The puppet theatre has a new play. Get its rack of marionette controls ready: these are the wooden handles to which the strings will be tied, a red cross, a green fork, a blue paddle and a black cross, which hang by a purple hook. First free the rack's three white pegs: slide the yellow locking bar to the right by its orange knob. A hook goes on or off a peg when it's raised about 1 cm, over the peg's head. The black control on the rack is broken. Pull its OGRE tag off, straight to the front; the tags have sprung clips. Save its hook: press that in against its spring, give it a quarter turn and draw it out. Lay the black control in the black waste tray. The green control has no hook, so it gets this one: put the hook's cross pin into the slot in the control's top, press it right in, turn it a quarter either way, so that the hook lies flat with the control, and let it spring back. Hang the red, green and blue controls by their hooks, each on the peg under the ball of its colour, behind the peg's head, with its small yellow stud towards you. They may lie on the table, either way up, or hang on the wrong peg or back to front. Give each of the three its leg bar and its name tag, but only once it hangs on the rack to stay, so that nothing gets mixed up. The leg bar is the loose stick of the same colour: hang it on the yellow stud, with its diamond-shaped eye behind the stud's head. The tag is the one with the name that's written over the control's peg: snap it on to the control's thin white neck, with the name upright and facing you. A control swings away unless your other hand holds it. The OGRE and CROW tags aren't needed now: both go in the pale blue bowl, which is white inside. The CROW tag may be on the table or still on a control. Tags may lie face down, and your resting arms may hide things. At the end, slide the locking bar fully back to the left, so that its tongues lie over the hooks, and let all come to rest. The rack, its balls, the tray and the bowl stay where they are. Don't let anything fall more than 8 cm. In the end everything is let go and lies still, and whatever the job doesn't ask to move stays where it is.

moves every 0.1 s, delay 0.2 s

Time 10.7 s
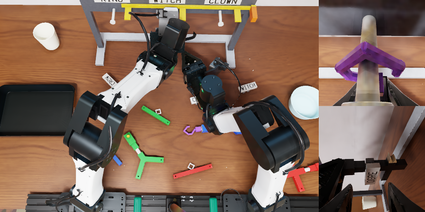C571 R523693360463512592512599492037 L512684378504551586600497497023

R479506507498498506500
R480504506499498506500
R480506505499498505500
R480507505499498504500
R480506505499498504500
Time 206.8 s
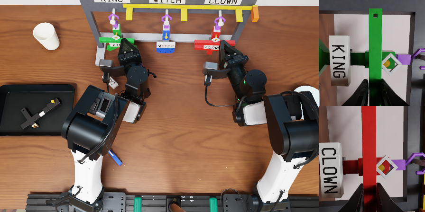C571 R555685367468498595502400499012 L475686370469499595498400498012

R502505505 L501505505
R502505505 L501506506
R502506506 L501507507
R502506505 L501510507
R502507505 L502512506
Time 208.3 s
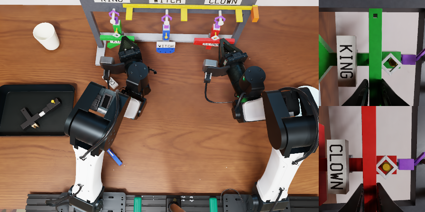C571 R556687370468499595502400500012 L476688373469500595499400500012

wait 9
R501499501
R501498501 L500499499
R500496502 L500499497
R500496502 L500498493
R500495502 L499498489
R500495501 L500499484
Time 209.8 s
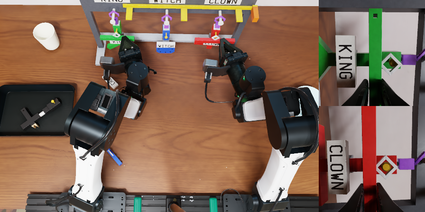C571 R556687370468500595502400500012 L476688373469499595499400499012

R500495501 L502499480
R500495500 L503496480
R500495500 L502492484
R500495500 L500489486
R500495500 L500490485
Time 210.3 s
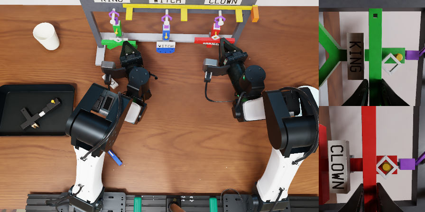C571 R556688371468500595501400500012 L477690369470501595499400501012

R500495500 L500490486
R500496500 L497491490
R500497500 L495490495
R500499500 L494490496
R499501500 L494490497
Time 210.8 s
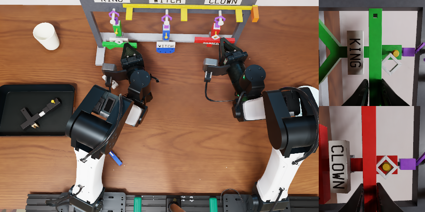C571 R556688371468500595501400501012 L477690367470501595499400500012

L495490497
L496490496
L497490496
L496490496
L496490496
R500502500 L496492496
R500503500 L497497497
R500504500 L497502498
R500504500 L498503499
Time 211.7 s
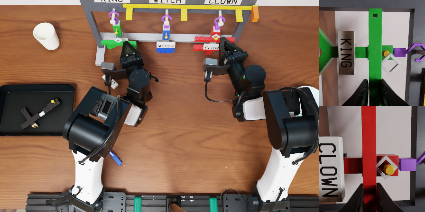C571 R556687371468499595502400499012 L477687367470499595498400498012

R500504500 L498501499
R500503500
hold
hold
hold
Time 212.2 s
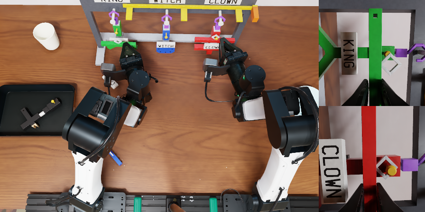C571 R556688371468499595502400500012 L477688366470500595499400499012

hold
hold
R499501499
R499502499
R500502499
R500502499
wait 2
R500501499499500500514
R500501499500500500512
R500501499500500500510
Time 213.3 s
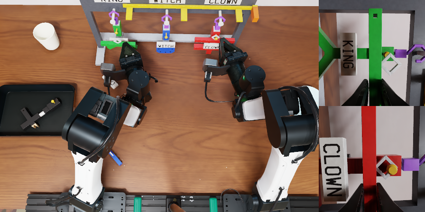C571 R556688371468499595502400500014 L477687366470500595499400499012

hold
R500502499
R499502499
R499502499 L500500501
R500502499 L500500502
R500502499 L499500504
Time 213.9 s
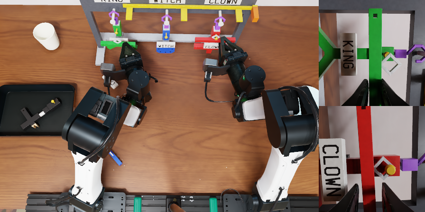C571 R556687371468499595502400499024 L477688366470500595499400499012

R500502499 L499499506
R500502497 L499499507
R501502494 L501498509
R503502488 L502497511
R505501484 L504497512
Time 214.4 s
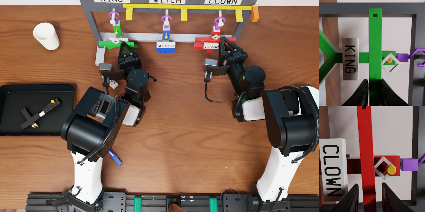C571 R556688370468499595502400500024 L475688367468501595499400501012

R505497487 L505497511
R505492488 L506498509
R505487488 L506500508
R505486488503499500500 L506500508
R505484490504499500500 L506500508
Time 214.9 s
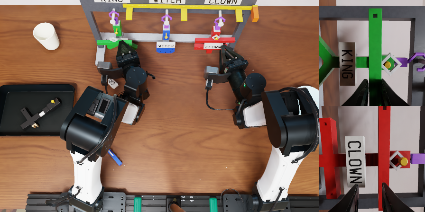C571 R557693365469503595501400503024 L474687368467500594499400500012

R504483490504500500500 L507500508
R503485490504500500500 L506502507
R503485490504500500500 L504506505
R503485493503500500500 L502507503
R502485496503500500500 L501505501
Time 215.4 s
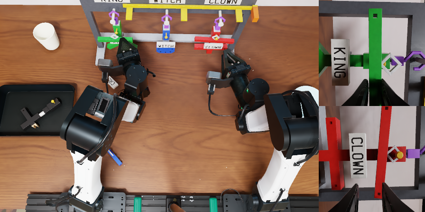C571 R559692361468502595501400503024 L475686370469499595498400498012

R502484498504500500500
R501487498503500500500
R502488498
R502487498
R501489499
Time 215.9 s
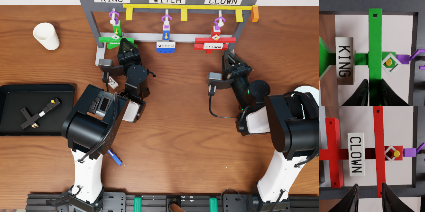C571 R559691360468502595501400502024 L475687370469500595499400499012

R500494499
hold
hold
hold
hold
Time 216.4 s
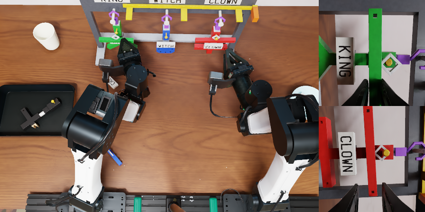C571 R559688360468499595502400500024 L475687370469500595499400499012

L500500500
L500500501
L500500502
L500500503
L500500503
L500500504
L500500504
L499500504
L499500503
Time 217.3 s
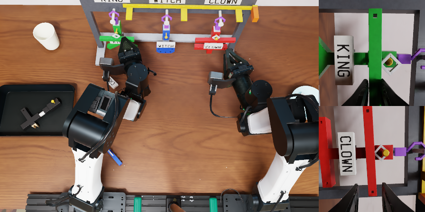C571 R559688360468499595502400500024 L476687371469499595498400499012

L499500504
L500500504
L500500504
L500501504
L500501504
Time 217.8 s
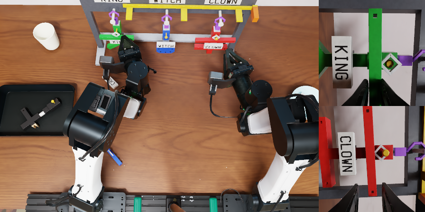C571 R559688360468499595502400500024 L475687373469499595498400499012

L500501505
L501501505
L501502505
L501503504
L500503503
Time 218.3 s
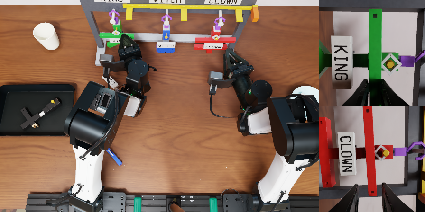C571 R559688360468499595502400500024 L475687374469499595498400499012

L500502502
hold
hold
hold
hold
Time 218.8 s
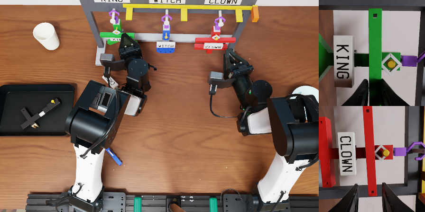C571 R559688360468499595502400500024 L475688375469499595498400499012

hold
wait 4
L500499500
hold
L500497501
L500496501
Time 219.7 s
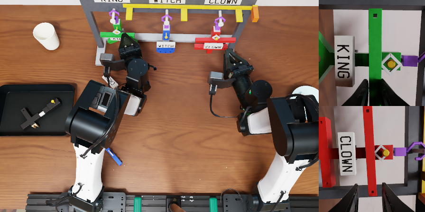C571 R559688360468499595502400500024 L475688375469500595499400499012

L500495501
L500494501
L500494500
L499494500
L499494500
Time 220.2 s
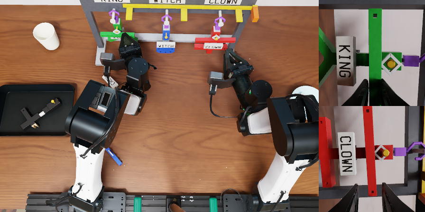C571 R559688360468499595502400500024 L476688376469500595499400500012

L500494500
L500495500
L500496500
L500498500
L500499500
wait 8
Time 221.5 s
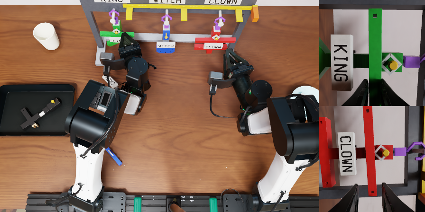C571 R559688360468499595502400500024 L475688376469500595499400499012

hold
hold
hold
hold
hold
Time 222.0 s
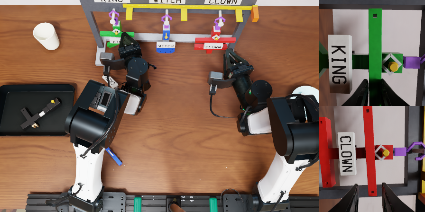C571 R559688360468499595502400500024 L475688376469500595498400499012

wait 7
L500498500
L500497499
L500496499
L500495499
L500494499
L500494498
L500494498
L500494498
L500494498
L500494498
L500494499
L500494499
L500495499
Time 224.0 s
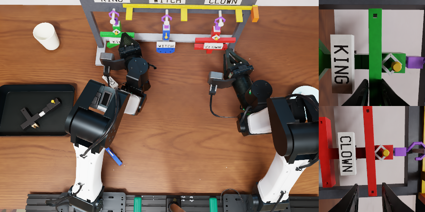C571 R559688360468499595502400500024 L475689376469501595499400500012

L500497499
L500500500
L500501500
hold
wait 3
L500502500
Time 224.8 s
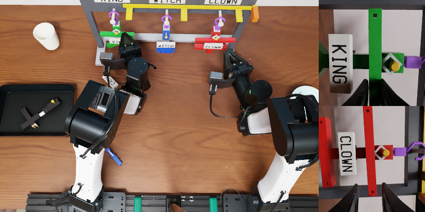C571 R559688360468499595502400500024 L475688376469500595499400500012

L500503500
L500503500
L500504500
L500504500
L500504500
L500504500
L500504500
L500504500
L500504499
L500505498
L500505498
L500505498
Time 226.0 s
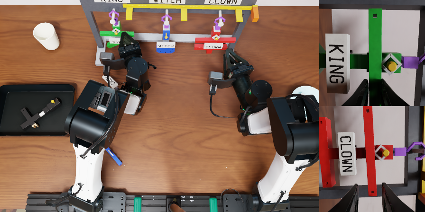C571 R559688360468499595502400500024 L475687376469499595498400498012

L500505498
L500505498
L500504498499500500514
L500504499499500500513
L500503499499500500510
L500502499
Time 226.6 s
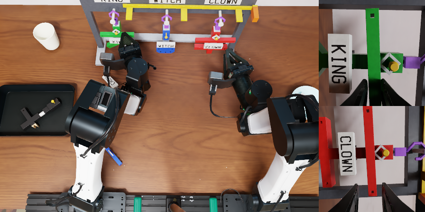C571 R559688360468499595502400500024 L475688376469499595498400499024

hold
hold
hold
hold
hold
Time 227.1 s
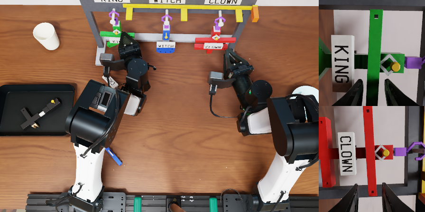C571 R559688360468499595502400500024 L475688376469500595498400499024

hold
L501500498
L502499496
L504499487
L506497480
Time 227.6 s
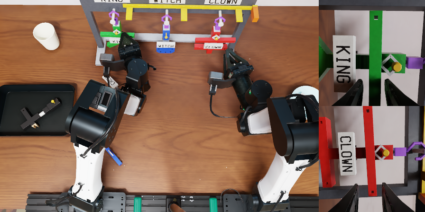C571 R559688360468499595502400500024 L475689375469501595498400500024

R495501500498500502500 L508491470500501501500
R489502498496501503500 L509482464499501502500
R477504496490502507500 L503470462496502504500
R466504494487504511500 L498467463492504506500
R462502493485506514508 L495467465490505507505
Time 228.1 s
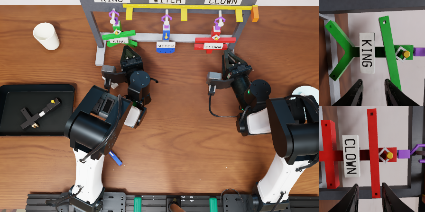C571 R556691359468505594502400507024 L477693363472509596504401511024

R465502494484508515508 L496470467490506507505
R478498499489509513500 L502475477494507505500
R478492503491510514500 L503480477493508505500
R472492504490510515500 L503486474490509507500
R474489504493509514500 L503485478493508506500
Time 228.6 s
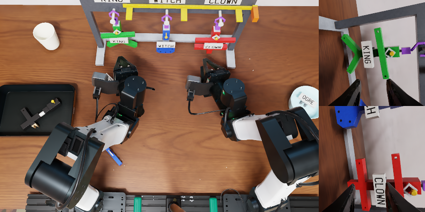C571 R540697354469526592513406531031 L474688350474526593514406530029

R472487504493509515507 L504482479494508505505
R470490504490510516507 L502489474489509508505
R473488504492508514500 L503488479492508506500
R469486504492509516500 L503485479494508505500
R466488504490509516500 L502491475490509507500
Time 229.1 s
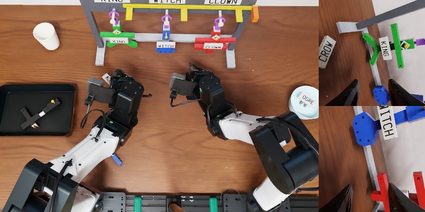C571 R527700351471540587525415547037 L472687338478542588526416547033

R469487504493508515500 L503490480493508506500
R467489504492508516508 L504487482494508505505
R465497502488509516508 L503492478491508507505
R468498503490508514500 L504488483494507505500
R464501503489508515500 L505485485495508503500
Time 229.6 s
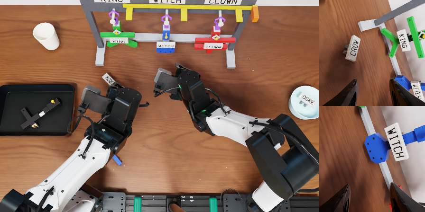C571 R515699348472551581538428558045 L469692325478559578540432562038

R462507501486508514500 L504487482493508505500
R466505502488507513500 L505486486495508504500
R463504501488507514507 L506488487495508503506
R460505501486507515507 L504492482492508505505
R463505501488506513500 L505491486494507504500
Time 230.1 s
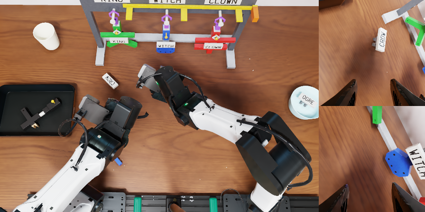C571 R503701346470561574550444566048 L467695315478570568549448569040

R459506499487506514500 L506493486495508503500
R456508497484506515500 L504496483493508504500
R460507498487505514500 L504496486494507504500
R458508497485505515500 L504501484493508504500
R455509495483505515500 L502506480491508505500
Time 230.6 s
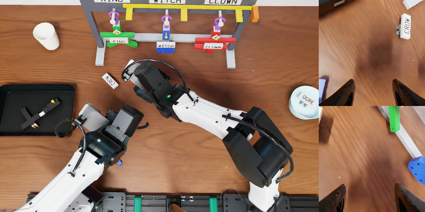C571 R489702344467569564560463571051 L466699304475579556559467574043

R460508497486504513500 L502504484492507504500
R460509495486504513500 L501509482491507505500
R462509495486504512500 L500514480490507506500
R463509496487504512500 L499517479490507506500
R472508497490503509500 L499512486493505504500
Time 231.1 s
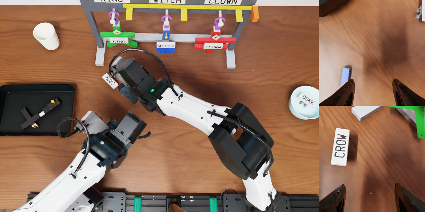C571 R477704342461575553568484572051 L465704295473585545566483573043

R479507498493502507500 L499509489495504503500
R483507499495502505500 L500509489495504503500
R485507499495501504500 L499510489495504503500
R486508499496500503500 L500509491496503503500
R487507500496500502500 L500507492497503502500
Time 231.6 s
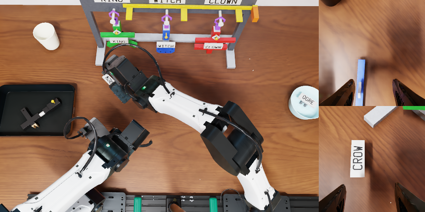C571 R472705341457576549571494571051 L464709290470588538570493571043

R487507500497500502500 L500506493497502502500
R487507500497500502500 L500505493497502502500
R487507500497500503500 L500505494497502502500
R487507500497500502500 L500504494498502501500
R489507500497500502500 L500502496
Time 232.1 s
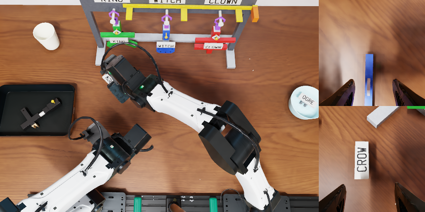C571 R470705341456577547571497570051 L464712287468589534573500569043

R489507500 L501501498
R490507500
R491507500
R491507500
R493507499
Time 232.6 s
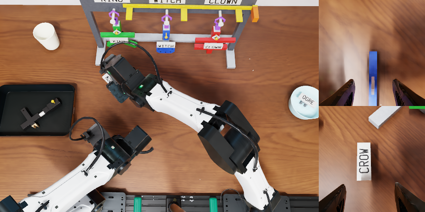C571 R469705341456577546571499570051 L464713286468589533573501568043

R496504500
R498500500
R499498501
hold
hold
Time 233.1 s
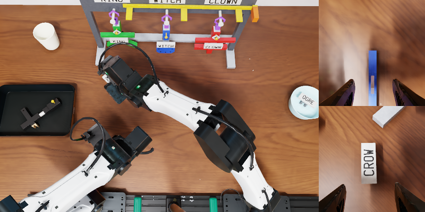C571 R467707341455577545571500570051 L464713286468589533573501568043

hold
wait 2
R498504503 L497503501
R495507505 L495506502
R491514508 L491513504500500502500
R490518510501500500500 L490515506
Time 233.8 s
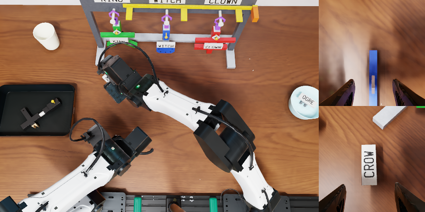C571 R467707341455577545571500570051 L464714285469589533573501568043

R491516508 L489514505499501503500
R492512508 L489512504498501504500
R491506509 L491511505498501503500
R491504509 L492510505498501503500
R493504507 L493508504498501503500
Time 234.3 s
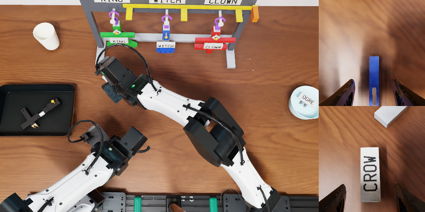C571 R463714344456578545571500570051 L462719287469589534573499568043

R495505506 L493507504498501503500
R494505507 L493507505
R494505507 L493508505
R495505506 L494507504
R498504504 L494505502
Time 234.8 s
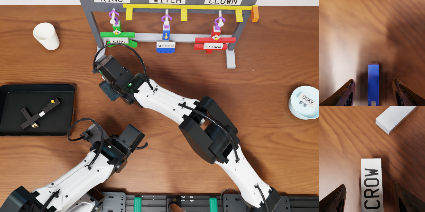C571 R461716347455577545571500570051 L461722289469589534573500568043

R500502503 L495503502
R500501502 L496502501
L496501501
L496501501
L497501501
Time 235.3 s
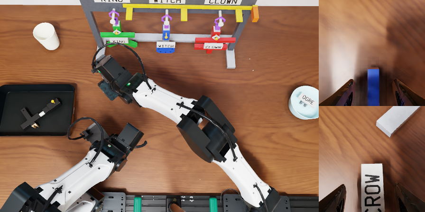C571 R460717347455577545571500570051 L460723289468589534574501568043

L498501501
hold
hold
hold
hold
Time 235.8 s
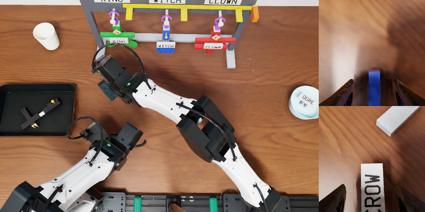C571 R460717347455577545571500570051 L459723290467588534574502568043

hold
R500499501500499501460 L500501500500500500460
R500499501500499501460 L500501499499500499460
R500500500500499500477 L500500499499500499482
R500501499500500500486 L500501498499500499490
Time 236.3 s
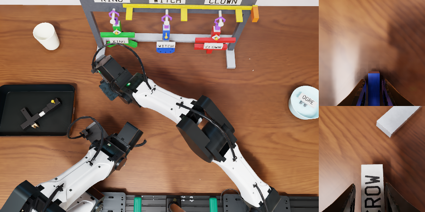C571 R460717347454577545571500571022 L459723290467588534574502568011

R500500499500500500486 L502500499500500499490
R501500499500500500486 L502500499500500499489
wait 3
R501501499
R501497499 L502496499
R501492499 L501491500
R506480498 L504480505500499498490
R510469498 L508469513502498497490
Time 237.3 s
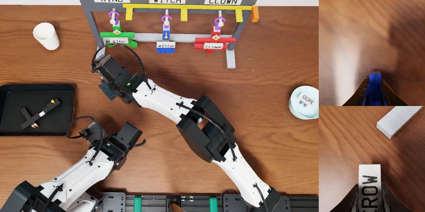C571 R459717347454576546571500571022 L458723289466589531574504568011

R523465496 L511471519505498496490
R533461496 L508480517506498496490
R535464498502500502490 L504489511505498498490
R537468499502499503490 L502491509504498499490
R539477496502498502490 L503491510505498499490
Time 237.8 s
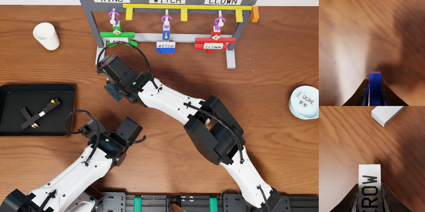C571 R468712345456579544571500571022 L460718289468590529573504568011

R543483492 L503491510505499499490
R529483495 L502492509504499499490
R529482495502498502490 L505490516502496498490
R532481493502498503490 L510489523500492497490
R542482491501498502490 L514489526498491496490
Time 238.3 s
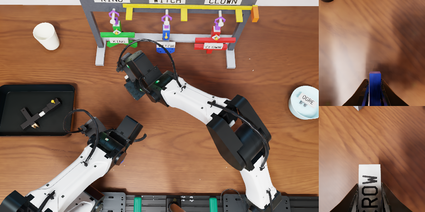C571 R482710344456578544570500571022 L461715292469590531572501569011

R530481496502499502490 L510496516498493496490
R529482496502498502490 L512499518497492495490
R532485493502497502490 L515501523495490494490
R541487490501497502490 L520501531495487492490
R530485495502498502490 L515502521496491493490
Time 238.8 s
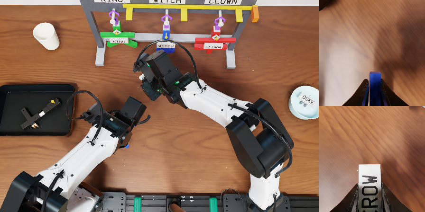C571 R497708342455579542570501572022 L466711303470592527563498577011

R529484494503498502490 L516503520496490493490
R531486491502497502490 L517502523495489493490
R540488489501497501490 L522502531495487492490
R529487494502498502490 L516503520496490493490
R529488492502497501490 L516504520496490493490
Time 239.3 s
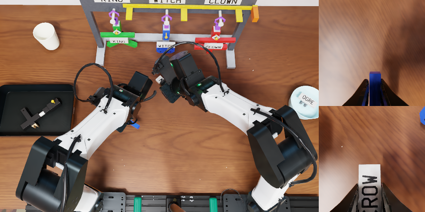C571 R512706341455578543570501572022 L472709316474595519551497586011

R532490489501496501490 L517504523495488493490
R540490488501497501490 L522503532495486491490
R529490491501497501490 L516505521496490493490
R527491489501496501490 L516505519496490493490
R531493487500496501490 L516505520495490493490
